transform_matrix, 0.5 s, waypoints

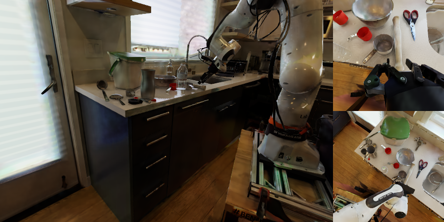R 495 -437 57, 59 -2 -81, -8 -100 -3, 59. Camera 139 747 270, 44 -83 -35, -87 -49 6
matrix: 0.802 -0.078 0.593 0.495 -0.083 -0.996 -0.019 -0.437 0.592 -0.034 -0.805 0.057; gripper: 0.059

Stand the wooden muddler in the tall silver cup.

matrix: 0.806 -0.076 0.587 0.518 -0.062 -0.997 -0.044 -0.450 0.589 -0.001 -0.808 0.019
